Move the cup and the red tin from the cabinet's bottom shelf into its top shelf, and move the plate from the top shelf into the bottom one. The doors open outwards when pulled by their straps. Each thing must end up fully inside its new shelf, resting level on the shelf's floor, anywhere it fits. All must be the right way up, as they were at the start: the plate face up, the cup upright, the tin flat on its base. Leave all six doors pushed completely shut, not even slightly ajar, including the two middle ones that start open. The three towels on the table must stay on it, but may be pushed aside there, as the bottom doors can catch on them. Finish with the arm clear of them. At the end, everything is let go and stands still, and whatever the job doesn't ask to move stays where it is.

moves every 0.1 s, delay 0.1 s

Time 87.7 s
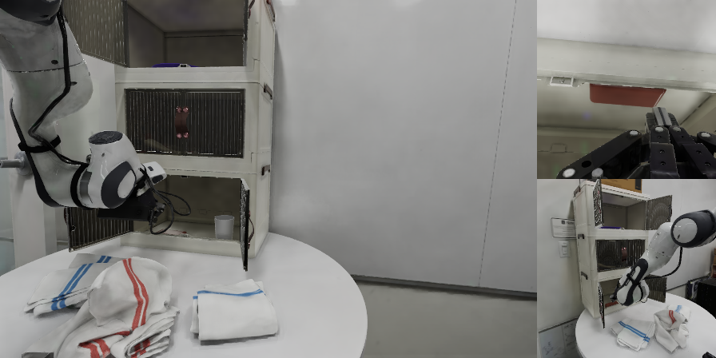C507 R406563458504576565400500506000e404451332

R500502502
R500502502
R500502502
R495510509500497500500
R490518516499493500500
R486524521499490500500
R489525524499490500500
R493523524499491500500
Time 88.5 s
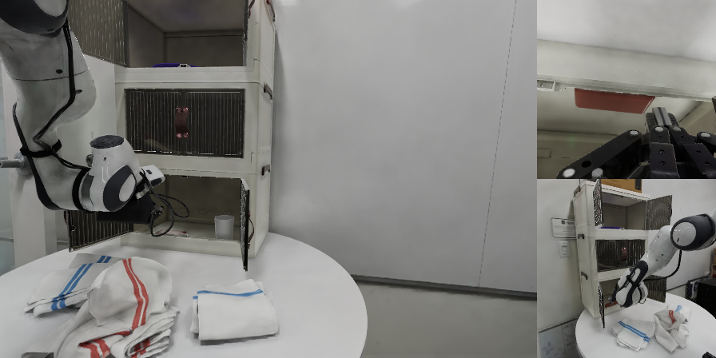C507 R402568461499576564400500498001e406456333

R497516520500494500500
R499510516500496500500
R499505511
R499507511
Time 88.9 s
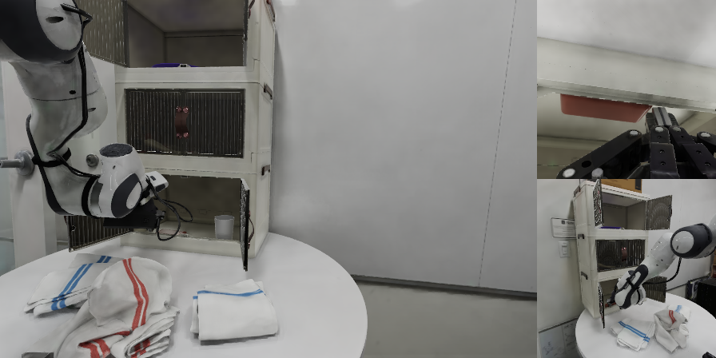C507 R401571464496576564400500493000e409462334

R499509511
R500511511
R500510510
R501511509
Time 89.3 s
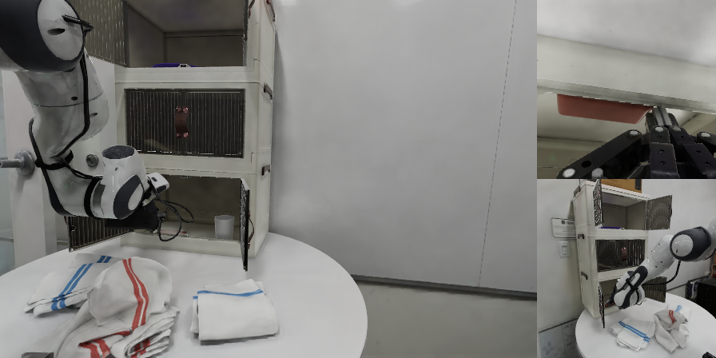C507 R401573466496576564400500493000e409465334

R500510510
R500511510
R500511511
R500509509
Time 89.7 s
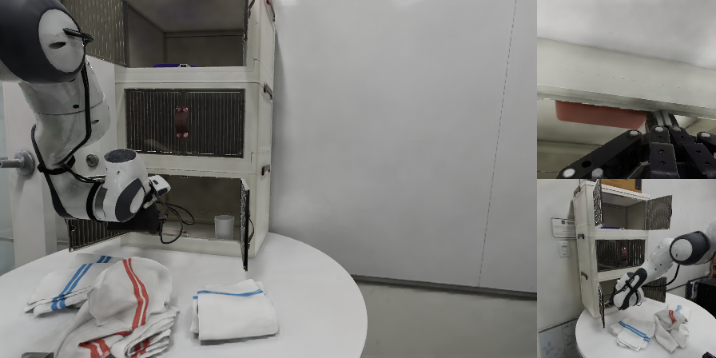C507 R402575467496577564400500493000e409469334

R500507507
R500504506
R499503505
R499503504
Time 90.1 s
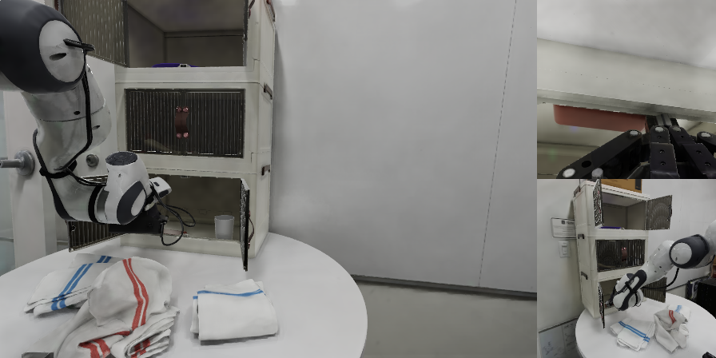C507 R402576468496576565400500493000e409471334

R499503503
R499503503
R500503502
R500502501
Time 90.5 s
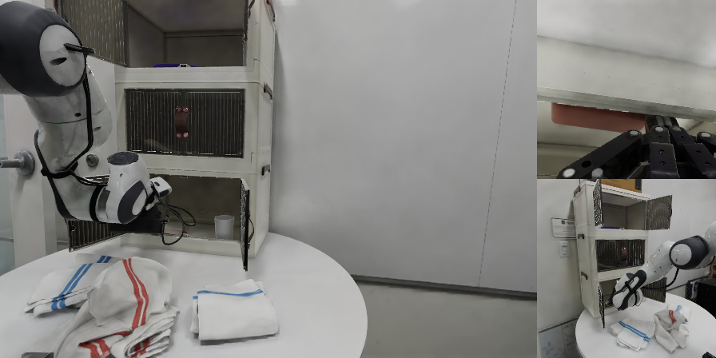C507 R402576469495577564400500492000e409472334

hold
hold
hold
hold
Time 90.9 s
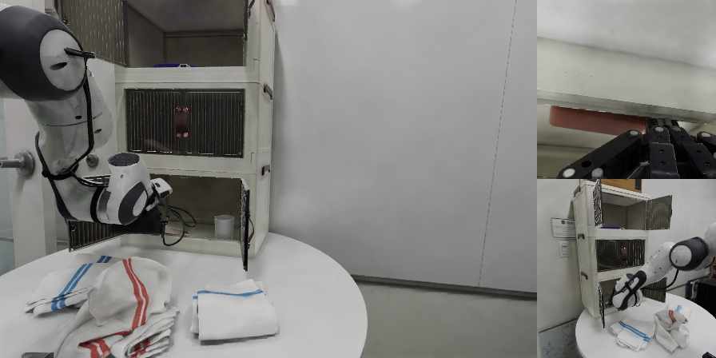C507 R402577469495577564400500492001e410474334

hold
R499500504507500501500
R500502509513500501500
R501502514515500501500
R502504517515500501500
R503503519514500501500
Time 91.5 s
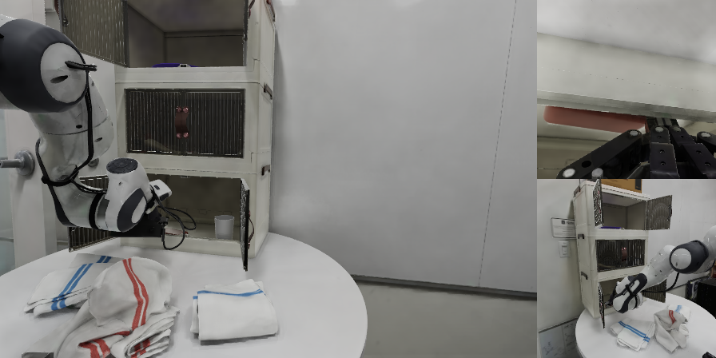C507 R401578471494571571400500492001e410479333

R503499522513501501500
R503497523513501501500
R502496524513501501500
R500497518510500500500
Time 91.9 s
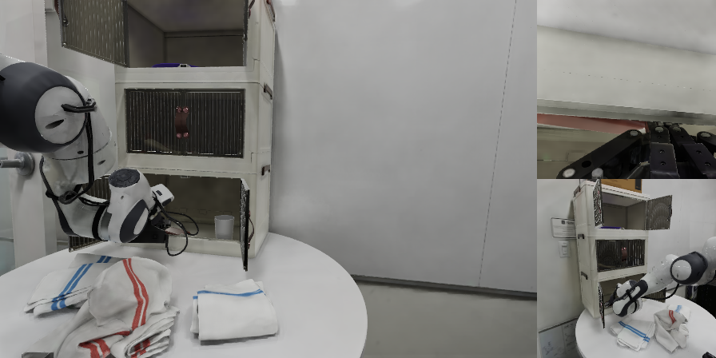C507 R402577477493563577400499491000e411490331

R501499511507501500500
R501499506504501499500
R497498503
R492490494500499499500
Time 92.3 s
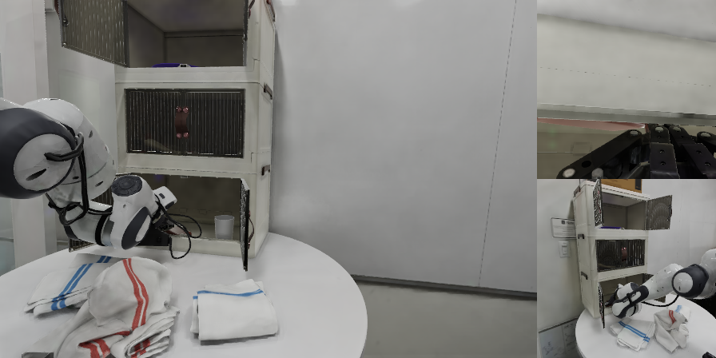C507 R405578479494560580400500493001e410498329

R488483484497499499500
R489477474495499499514e509411521
R495473465492500500505e511395520
R510471456489500500529
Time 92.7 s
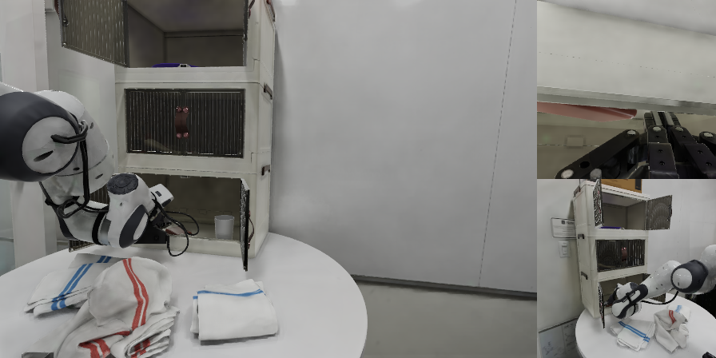C507 R401574478493559580400500491012e411490331

R523472449488499499521
R527480452490499498524
R529483450490499498540
R522485450491498499532
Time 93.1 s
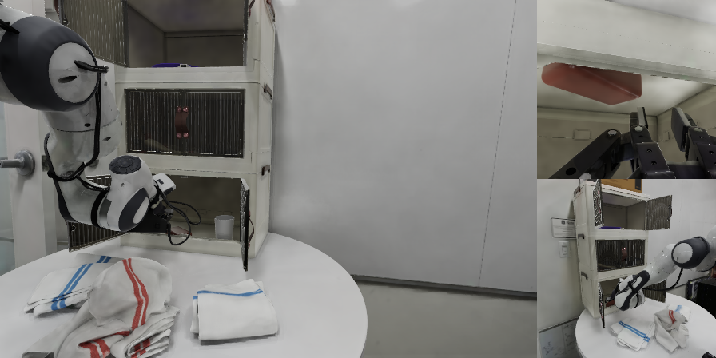C507 R407568471493566575400500491036e416471333

R516485452493498499524
R510486460494498500514
R509487463495498500532
R508488467496498500527
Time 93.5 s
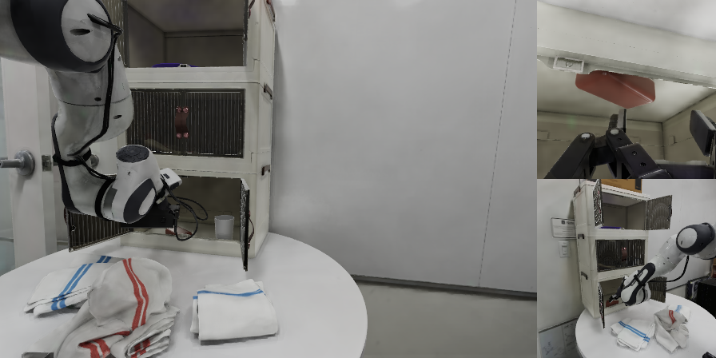C507 R411565464492569572401500489063e422461332

R508489468496499500525
R508490470496499499515
R507490472496499499505
R506490473497499500500
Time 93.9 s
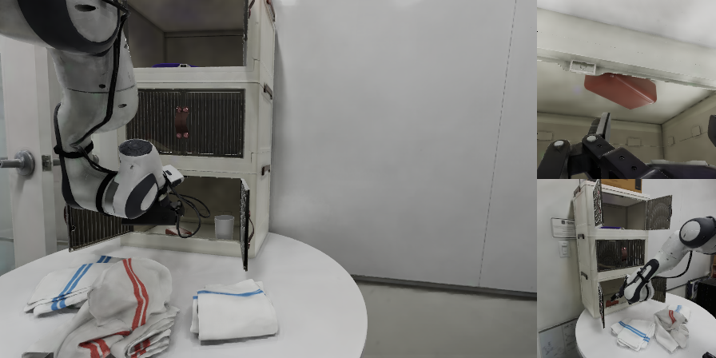C507 R413563461491571570401500488087e425456331

R507491474497499500500
R508492474497499500500
R508493476497500500500
R505494478497500500500
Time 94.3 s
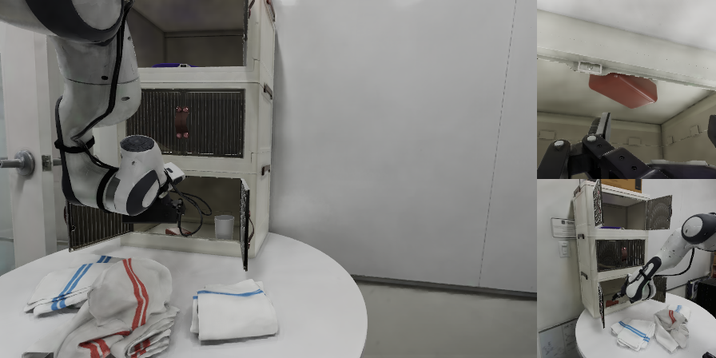C507 R415562458491571569401500487087e426453330

R502495480
R501496482
R501496483
R502496483
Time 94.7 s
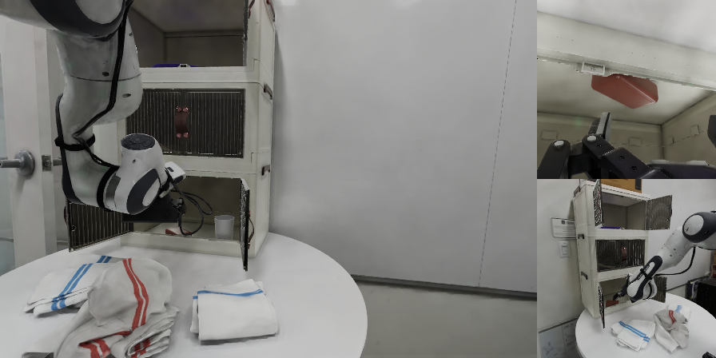C507 R415561458491572569401500487087e427452329

R502498483
R500502483
R497508484
R495510488
